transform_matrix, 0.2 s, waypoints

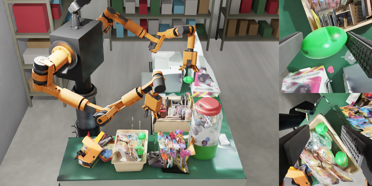R 505 -179 218, -15 17 -97, 91 -36 -20, 49. L 609 278 220, 6 -25 -97, -100 -2 -6, 63. Camera 918 -1473 1317, -28 77 -56, 94 34 0
right matrix: 0.386 0.910 -0.151 0.505 0.917 -0.361 0.171 -0.179 0.101 -0.205 -0.974 0.218; gripper: 0.049
left matrix: 0.007 -0.998 0.064 0.609 -0.968 -0.023 -0.249 0.278 0.250 -0.060 -0.966 0.220; gripper: 0.063

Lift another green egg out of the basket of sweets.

right matrix: 0.069 0.996 -0.057 0.497 0.998 -0.069 0.003 -0.255 -0.001 -0.057 -0.998 0.188; gripper: 0.051
left matrix: 0.096 -0.995 0.009 0.645 -0.990 -0.097 -0.103 0.346 0.103 0.001 -0.995 0.153; gripper: 0.058
